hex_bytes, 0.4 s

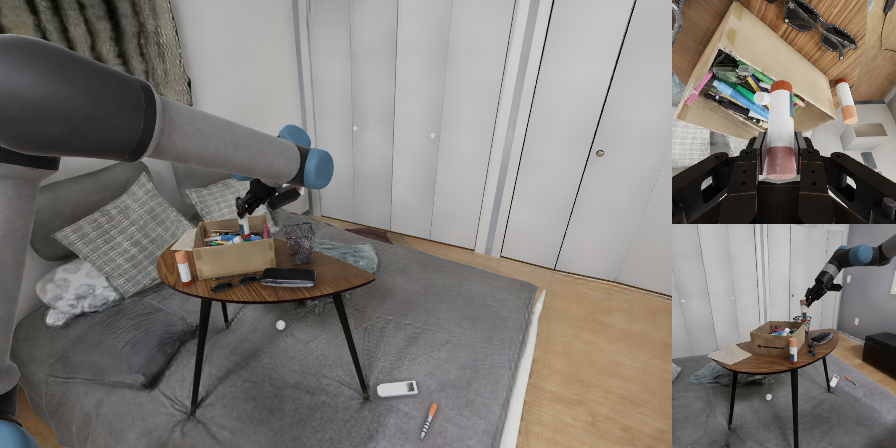R -256 359 895, -57 74 36, -55 -1 -84, 24. Camera 572, -1 41 91, 100 2 0

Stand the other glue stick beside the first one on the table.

7EA90189781B800815FFF
